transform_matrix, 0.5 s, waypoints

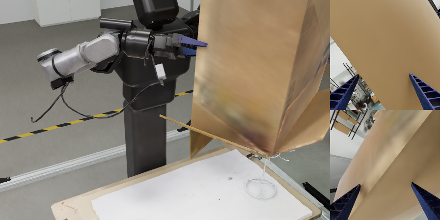R 493 -80 776, 66 75 -9, -64 49 -59, 103. L 319 344 780, 87 -41 26, -22 -81 -54, 103. Camera 1421 -718 1223, -76 41 -50, 48 88 0
right matrix: 0.393 -0.640 0.660 0.493 -0.449 0.492 0.746 -0.080 -0.802 -0.590 -0.094 0.776; gripper: 0.103
left matrix: -0.438 -0.218 0.872 0.319 -0.417 -0.810 -0.412 0.344 0.796 -0.544 0.264 0.780; gripper: 0.103

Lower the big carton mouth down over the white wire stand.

right matrix: 0.447 -0.667 0.597 0.477 -0.406 0.443 0.799 -0.038 -0.797 -0.599 -0.073 0.782
left matrix: -0.447 -0.230 0.865 0.297 -0.435 -0.789 -0.434 0.340 0.782 -0.570 0.252 0.774
